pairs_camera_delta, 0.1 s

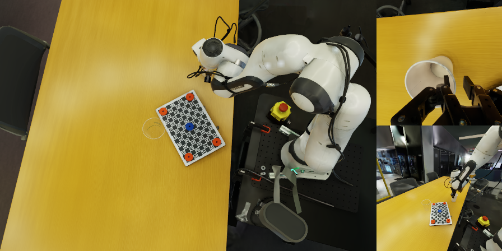R 92 -241 1443, 4 7 100, -15 99 -6, 26. Camera 1404, 0 -30 -95

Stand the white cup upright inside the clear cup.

position x=-4 y=-5 z=+6 rotation rx=+0.0 ry=+0.3 rz=+0.1 grip=-1
